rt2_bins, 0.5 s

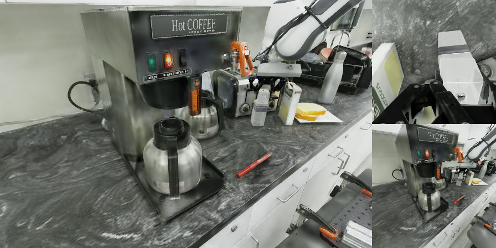R 540 -33 131, 17 -16 -97, 66 75 0, 46. Camera 50 628 428, 75 -45 -48, -52 -86 -2

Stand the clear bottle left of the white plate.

0 128 128 128 128 128 128 237
